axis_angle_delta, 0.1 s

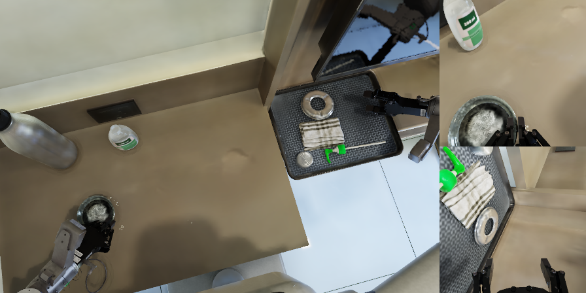R 419 -490 145, 52 73 -45, 26 37 89, 69. L 277 250 121, 54 -56 -62, -71 -70 1, 6. Camera 169 -10 1022, 25 -6 -97, -24 -97 0

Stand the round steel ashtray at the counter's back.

right position: 0.0 0.0 0.0; rotation: 0.95 -0.25 0.18 0.1; gripper: 7.0
left position: 1.6 -3.3 0.2; rotation: 0.00 -0.25 -0.97 2.1; gripper: 0.0
